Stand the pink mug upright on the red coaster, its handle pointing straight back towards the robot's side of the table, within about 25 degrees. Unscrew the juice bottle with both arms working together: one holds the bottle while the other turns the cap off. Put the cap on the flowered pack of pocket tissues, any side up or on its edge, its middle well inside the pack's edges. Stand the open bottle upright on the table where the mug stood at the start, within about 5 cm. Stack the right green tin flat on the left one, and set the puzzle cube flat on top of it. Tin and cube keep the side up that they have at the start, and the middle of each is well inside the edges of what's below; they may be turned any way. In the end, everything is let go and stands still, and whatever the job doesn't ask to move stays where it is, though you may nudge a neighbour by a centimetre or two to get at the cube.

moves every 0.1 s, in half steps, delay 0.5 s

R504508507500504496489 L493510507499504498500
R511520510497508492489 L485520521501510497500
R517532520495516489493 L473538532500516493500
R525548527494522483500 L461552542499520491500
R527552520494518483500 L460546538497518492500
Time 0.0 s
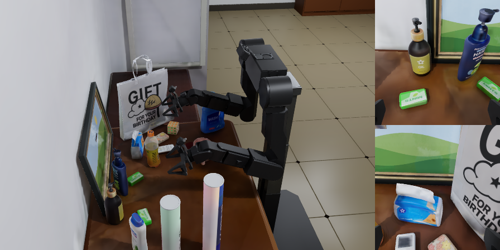C533 R468765689409540490488498599099e583772713 L479760572408536489487499599099e596773575

R526552519494516483500 L463550538499518491500
R526550526494520483500 L461552539499522491500
R524550523494520483500 L459554540498520489500
R526552519493520481500 L460554538496520491500
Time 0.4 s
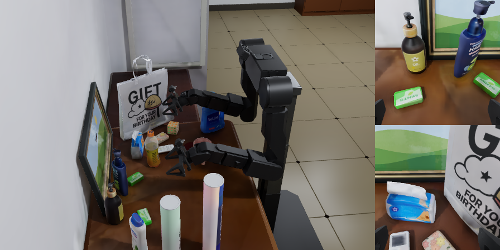C533 R469767693410543497496499600088e583773711 L477764575408539493493500600099e594773574

R526552521493520481500 L459556543498522489500
R523544516493514485500e511500495 L468548532499516491500
R523546516495514484500e510498501 L467546531497516492500
R526550521496516483500 L467550538497520492500
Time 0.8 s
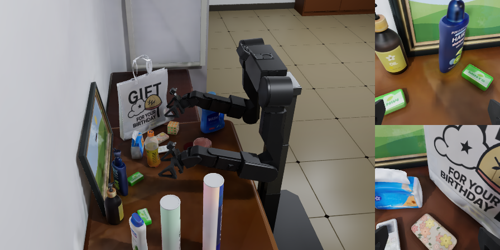C533 R473775699415552508510501600088e587773707 L470773582410544505505501600099e588772572

R526550521496518483500 L461554539498520489500
R526550521495518482500 L462552534498518489500
R524548515492516484500e503500498 L468550532499518491500
R520542513494514487500e500500504 L472548530499516491500
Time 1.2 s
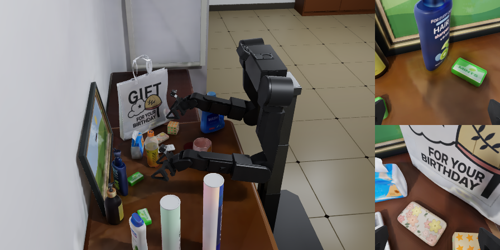C533 R476781704422560517524503597088e588774703 L463782589414549514517502598099e580771569

R518536512497510488500 L476544525499514491500
R516534514497510488500 L474540526497514492500
R514530515497512488500 L477534524498512494500
R514530515497512488500 L479532523498512494500
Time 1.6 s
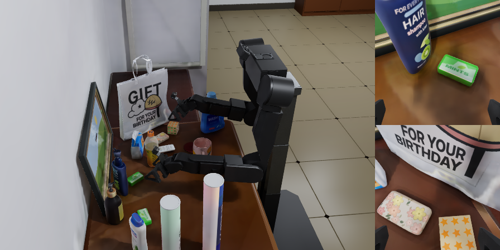C533 R480789710430567526536501593088e588774703 L456791596419553524530502595099e571769568

R513528513496510491500e496498512 L482530524498512494500
R509522506496508493500e494498513 L482528524498510494500
R503516501 L489518519500506496500
R502510499 L491516520501506497500
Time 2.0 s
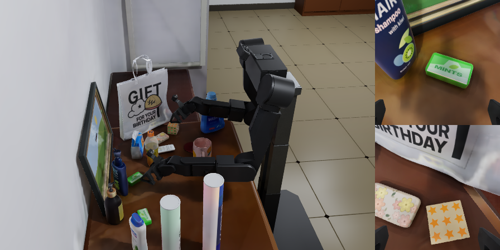C533 R483795713438572530544501590088e588774702 L451798601424557531539502592099e563766567

R501506497 L492514522501508497500
R499504498 L491514523501508497500
L490504521
R499504498e496498519 L492508522501506497500
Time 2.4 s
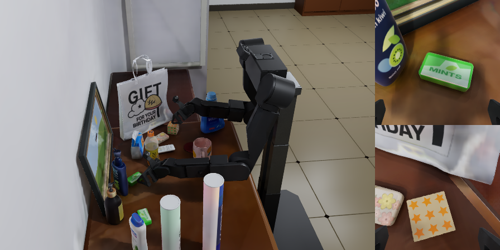C533 R486799717444575534551499586088e588774703 L448803603428560534544502590099e557764567

Re495498522 L493510526501506497500
L490508528502506499500
R503502498 L492502529503506501500
R502504496 L496502527
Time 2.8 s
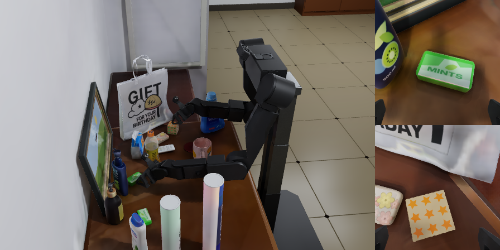C533 R486799717444576534551499586088e588774704 L446805603429561536547501588099e554763567

R503502498 L497500525
R503502498 L496498524
L497496525
L497494525
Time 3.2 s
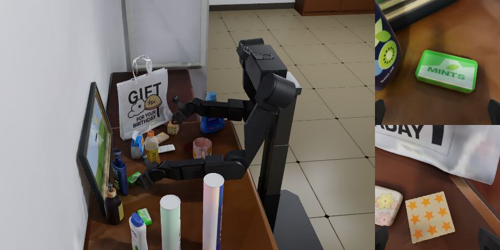C533 R485799717444576534550498586088e587773706 L445807604431562537548502588099e552762566

L497496521
L499498510
hold
hold
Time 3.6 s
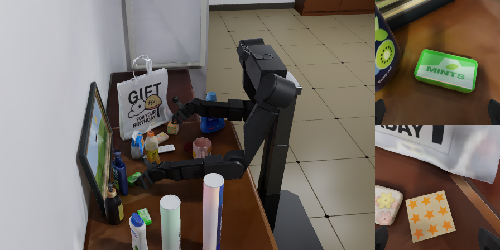C533 R485799717445576534551499586088e587773706 L445808604431562537549501587099e551761567

hold
R496510500 L495506503
R490522499 L492510505500502500500
R482546505 L483522514499506498500
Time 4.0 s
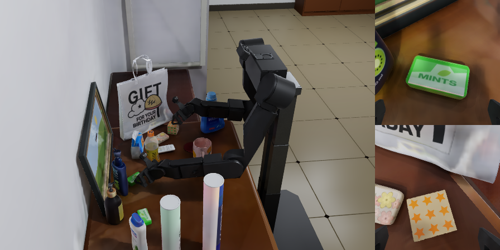C533 R485800716444576533551499586088e587773706 L445807607431561539550501587099e550761568

R470564510 L474530519499508498500
R468556516 L471536521500504496500
R474548522 L474538519
R482530524 L481538519
R489520519 L485536517
R492508510500502500486 L485528510
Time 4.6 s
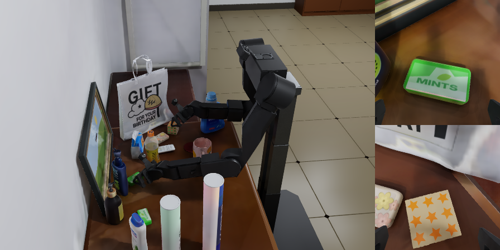C533 R483805716443576533550500587088e586773706 L442809609432561541552501585099e546759569

R495504508500502500486 L488522508
R497500507500502500460 L493516504
R499498506500502500460 L498516504
R499498506500502500460e497498509 L501510502
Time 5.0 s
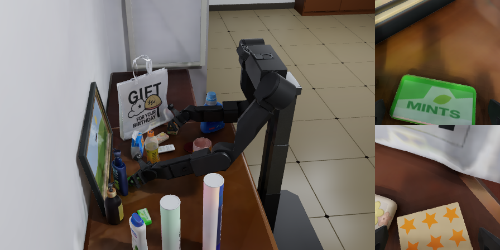C533 R479812718444576533550499587088e581774706 L436814613433561543554501584099e536754573

R499498503500500500460e497498509 L501506502
R501488502502498499460
R504480495502500499460
R508454483501498502490
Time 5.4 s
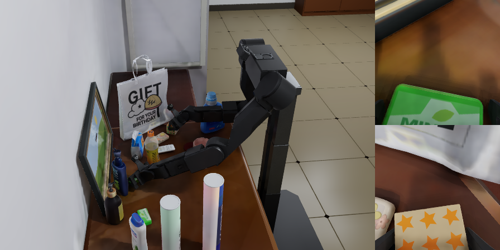C533 R478813718444576533550499586058e581773707 L434817615433561543554500584099e530749576

R510428475502494503490
R504428450502484506490 L501500502500502500460
R505450435502476506490 L500500500500502500460
R510470434502476503490 L500500496500500500460
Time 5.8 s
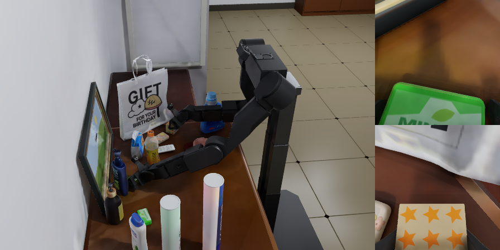C533 R479813719446578533551500586054e580773708 L434818615434562542554500584099e529748576

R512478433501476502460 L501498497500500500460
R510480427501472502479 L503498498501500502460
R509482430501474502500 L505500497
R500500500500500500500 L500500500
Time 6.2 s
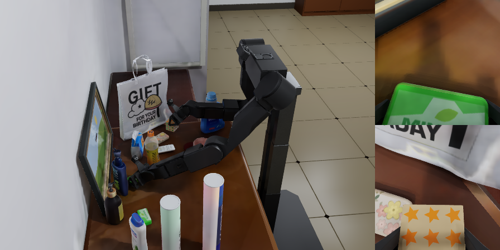C533 R479802713443577529546500589048e581773708 L434818615434562542554500584087e529748576

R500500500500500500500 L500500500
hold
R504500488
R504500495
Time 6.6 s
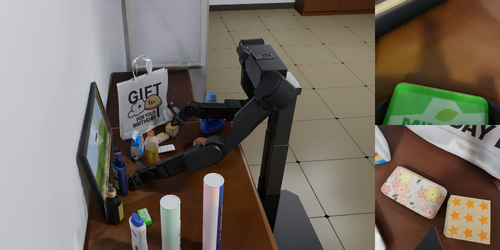C533 R479799700439577519529500596000e583773708 L433818615434562542554500584087e529748576

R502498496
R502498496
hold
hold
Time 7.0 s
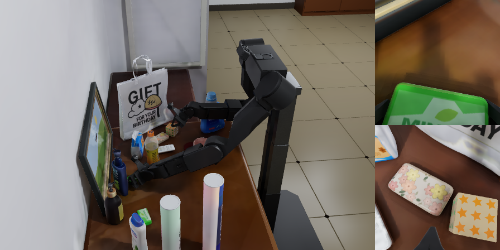C533 R480799699439577518528500596000e583773708 L433818615434561543554501584087e529748576

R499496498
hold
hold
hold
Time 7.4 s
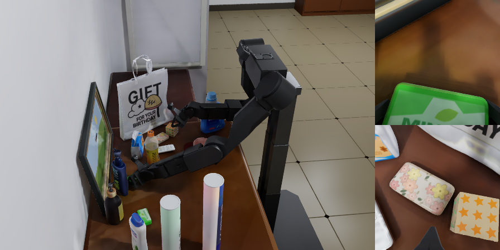C533 R480799698439577518528500596000e583773708 L433818615434561542554501584087e529748576

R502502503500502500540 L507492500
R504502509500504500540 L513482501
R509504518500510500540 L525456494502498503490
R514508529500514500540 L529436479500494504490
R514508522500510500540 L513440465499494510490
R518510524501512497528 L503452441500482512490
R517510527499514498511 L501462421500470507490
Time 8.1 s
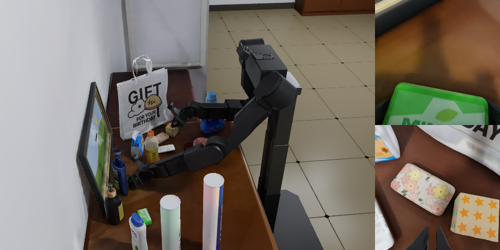C533 R480798698438577518527500596018e583773708 L435818617435563542555500584087e531750576

R514508522499514498500 L509474425499476506490
R518510517499512498500 L516492421498476501490
R517512515497512499500 L509490411498468501490
R517512515497510499500 L505486423499474506490
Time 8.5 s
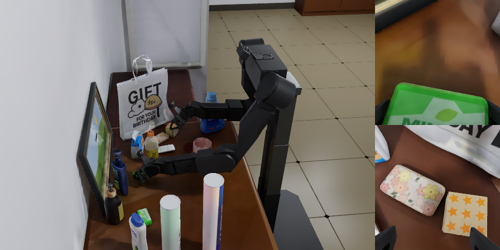C533 R481799702439576522533499594076e584773708 L441811617435563541553499585087e543759574

R515510512498510497500 L509490422498476504490
R513510509498508497500 L512494411497470502490
R509508506497508499500e503500501 L509492422497474502490
R508508502e502500503 L511492421498476501490
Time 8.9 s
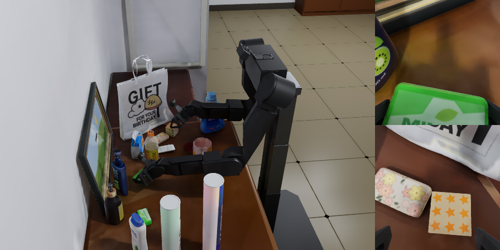C533 R482799707440576527540499592081e585773708 L442808606428563528536499593087e551763573

R504508500 L510490412497470502490
R503508498 L509490422497474502490
R506508501 L511494429498476501490
R506508501 L511492421498472501490
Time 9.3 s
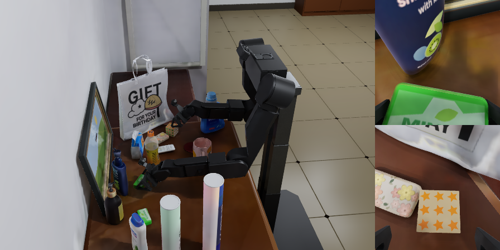C533 R484800710442576530545499589081e586773707 L444807594423562515518499598087e557766573

R506506501 L512492416498470501490
R504506502 L513492425497474502490
R503504501 L512494430497474502490
L512494433498476501490
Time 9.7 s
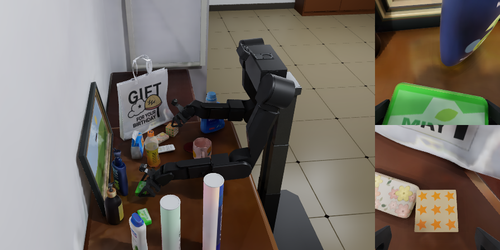C533 R484800710442576531546499589081e586773707 L446807582422562501500499600087e560767573

L510494441498478501490
L509494447498480501490
L506498453500482500490
L503500457500484500490
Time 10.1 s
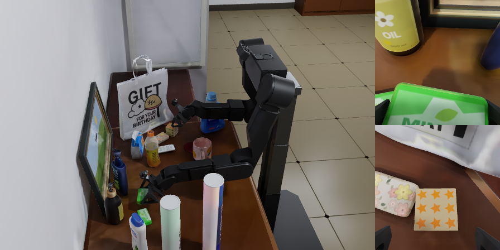C533 R485800710443576530546500589081e586773707 L448806568423562485481500598087e562768573

L502498473498490501490
L494504480498494501490
L491508482499494503490
Re498498511 L493508485500494500490
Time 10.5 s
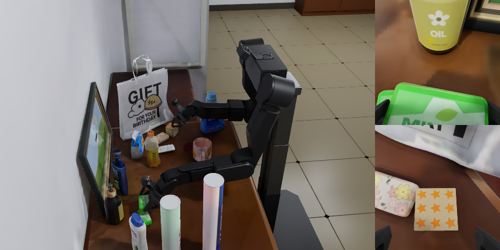C533 R485800710443576530546500589081e587773707 L451806558426562474467500594087e563768573

Re498498511 L494506487500494500490
L491504489
L491504487501496502490
L493502485
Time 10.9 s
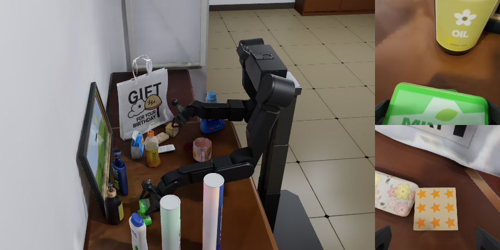C533 R485800710443576530546499589081e587773707 L452807553428562469461501592087e563768573

L491502489
L490504492
L490500492
L493496493
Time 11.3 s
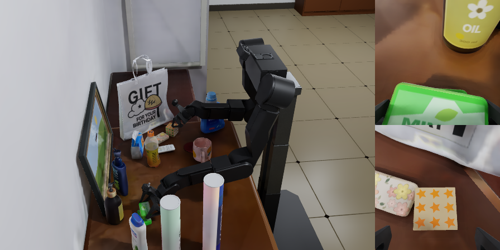C533 R485800710443576531547499588081e586773708 L452810551429562467458501591087e562768574

L491492494
L491492494
L491492494
L491492494
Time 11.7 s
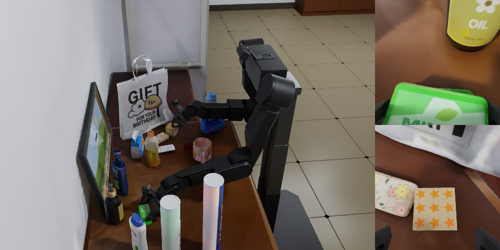C533 R485800710443576531547499588081e586773709 L452812550429562466458501591087e561767573

L494492494
L497496495
L500498496
hold
hold
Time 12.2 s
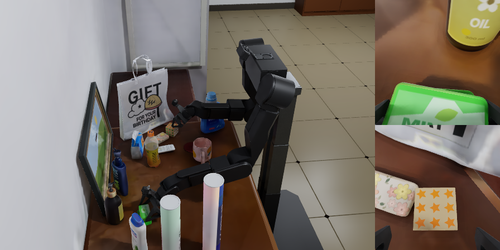C533 R485800710443576531546499589081e586773709 L452812550429562466457501590087e561767573

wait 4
R493508504 L502502499500496500490
R487518509 L506504501
R471536518 L502506503
R460548523 L502508506
R456542528 L504510507500500500514
R464536526 L502506506500500500514
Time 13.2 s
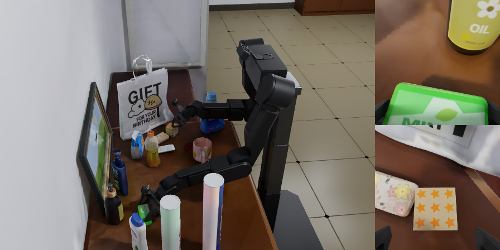C533 R485801710443576530546500589081e586773709 L451812550429562465457501590087e560767573

R478524517 L503504508500500500513
R484514513 L503502508
R488502508501502502492 L504492509
R490496507501502502492 L507482510
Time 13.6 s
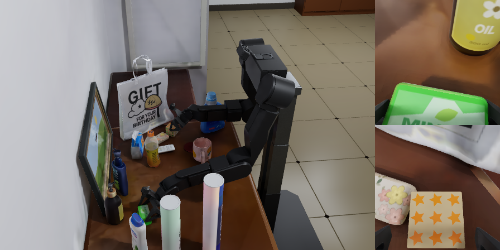C533 R481809712443577530546500589081e583773710 L451812549429561464456501590087e560767573

R493494504501502502460 L509456513
R492492503499502503460 L515436516
R494492502499502503460 L528440529498510508500
R494490502499502503460 L539450542499516513500
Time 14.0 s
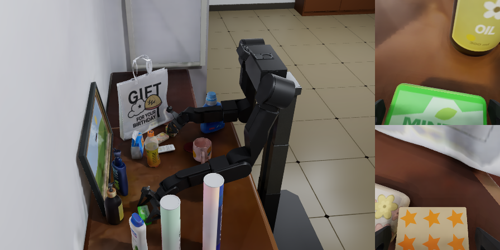C533 R477814714444577530546499589080e579773710 L451812549429561464456501590099e560767573

R496492498499500503460 L551470550497520514500
R498492497499500503460 L555478548498522516500
R498484497 L554478546498524516500
R500474496 L553474542496524517500
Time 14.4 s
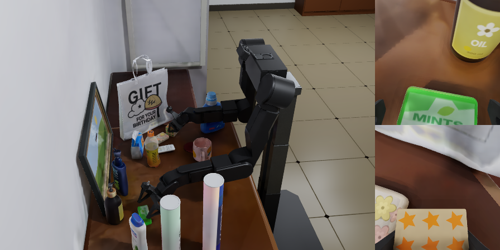C533 R477814714444577530546498589054e579773710 L452803549429561465455500589099e563768574

R499444491 L553472535495522518500
R499422491 L554476536495522515500
R497422466500488507490 L551480538496522512500
R499436443502476506490 L548480533496520512500
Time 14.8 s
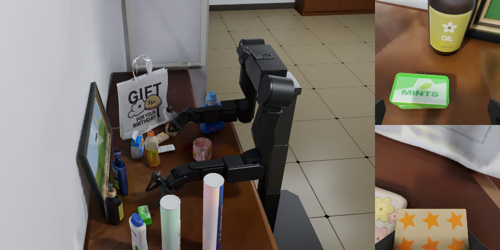C533 R477814715444577531546498589054e579773710 L460797559420554476468495595099e576771575

R501452447502478506490 L539484523497516509500
R508470442500478504490 L539488523497516509500
R510478434501474502490 L540486529497518509500
R509480432501472502490 L542492528495516508500
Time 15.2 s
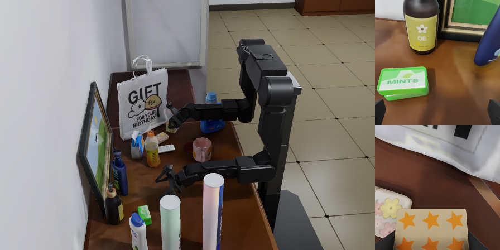C533 R478806713445578530547499588054e579773710 L468792568411544488484493598099e588772573

R507478434502472503490 L541490531497516509500
R509480432502472503490 L539488532497518509500
R510482434500474504490 L540490529497516507500
R512480433499474503490 L538492526497514507500
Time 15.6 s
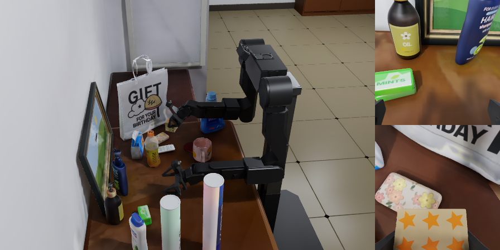C533 R478799702440577521533500595054e579773711 L474788573407536498496493600099e596772571

R512480430501472502490 L537490528498514508500
R509480432499474503490 L535494525497514507500
R507478434499474503490 L534496523496514505500
R507478429499472503490 L534494523498514504500
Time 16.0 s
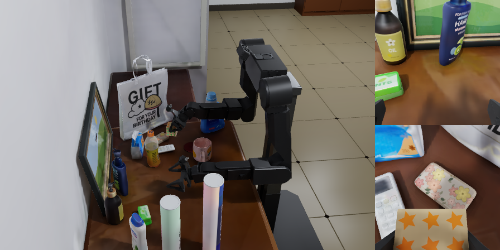C533 R478796688437577509514500599054e579773712 L480785579405529508507495600099e603770568

R506476432499474506490 L531494523499512506500
R500472431499474506490 L531494523499512506500
R502472425498470504490 L531496523496512505500
R501472428498472504490 L529496519496512505500
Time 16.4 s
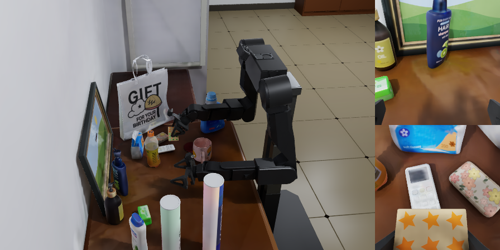C533 R481795676437578498496499600054e578773711 L484783583404523516515496599099e608769566

R499472432498474504490e475502483 L529498519497510502483
R502474425498472504490e473502480 L528498518497510502483
R501476428497476502490 L526498519497510502490
R500476419496474500490 L525500517497510502500
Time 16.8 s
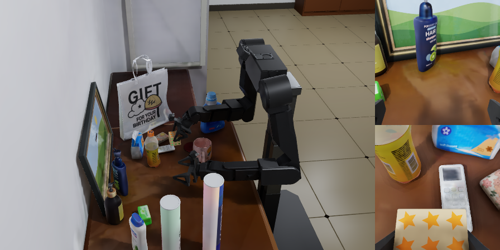C533 R483794663439578487478499597054e576773711 L488780587404518522522497597099e611768564

R500478415496470500490 L526498519498510504500
R497478426496474500490 L527500516497508502500
R494476425496474500490 L527502516497508502500
R495476418497470499490 L525500517497510502500
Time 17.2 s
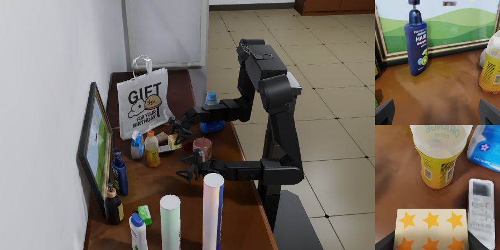C533 R483790651441577477460497592054e570772710 L491779590405514528528498596080e613767563

R495480434498478501490 L522502512496508500500
R493476438497480502490 L517504508
R497480433497474499490 L515506505
R490474426496472500490 L513504506
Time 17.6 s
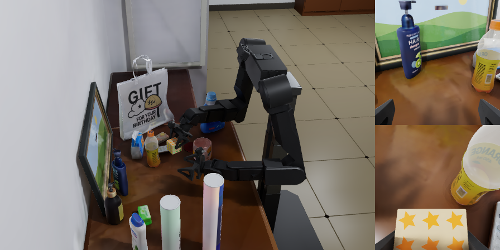C533 R482787639447577466444498583054e563771708 L494777593406511532532499595080e614766562

R484468427496474500490 L513504506
R488476434497476499490 L513504506
R490480437498478501490 L509506503
R494480442497480499490 L506504501
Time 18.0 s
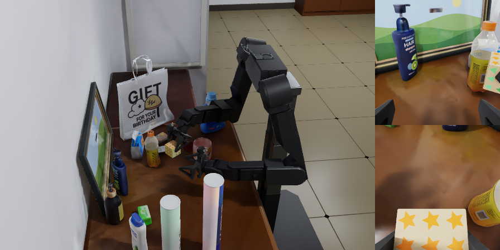C533 R482785628454578458431498572054e554770705 L495777594407510534534500594080e615765561

R494480447497480499490
R492478451498482501490
R493480457497484499490
R499484465496490500490e467482490
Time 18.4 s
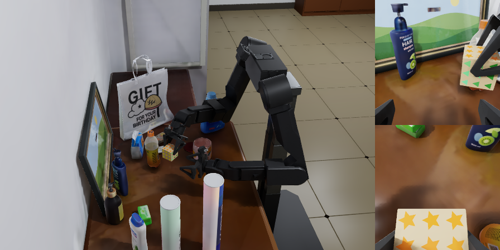C533 R478781618462578450419499559054e544766701 L496777595407511535535501594080e616765560

R501488468498492501490e471482492
R502490473500488500490
R494490480500490500490
R495492482498494501490
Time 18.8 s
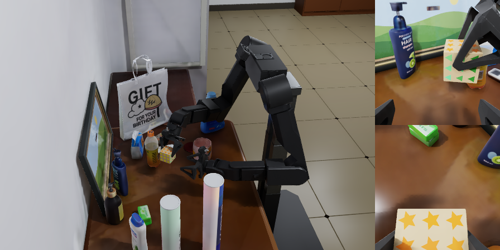C533 R476779611469578446413499549054e536763698 L497777595407511535536501593080e616765560

R500492478498494501490
R502492477500492500490
R500486474498490501490
R500482474496494500490
